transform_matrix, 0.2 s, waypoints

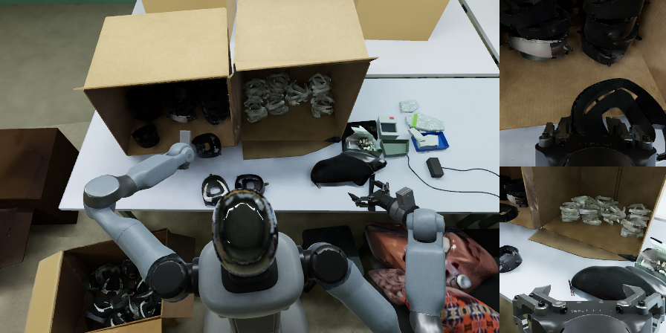R 306 -451 259, 76 30 -57, 38 -92 3, 103. L 703 190 87, 66 -11 -75, -16 -99 0, 51. Camera -189 -1 1303, 52 -4 -85, -11 -99 -2
right matrix: 0.519 0.382 0.764 0.306 0.241 -0.923 0.298 -0.451 0.820 0.030 -0.572 0.259; gripper: 0.103
left matrix: 0.735 -0.163 0.658 0.703 -0.123 -0.987 -0.107 0.190 0.666 -0.002 -0.746 0.087; gripper: 0.051

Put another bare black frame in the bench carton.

left matrix: 0.738 -0.150 0.658 0.732 -0.113 -0.989 -0.100 0.207 0.666 -0.001 -0.746 0.079; gripper: 0.031
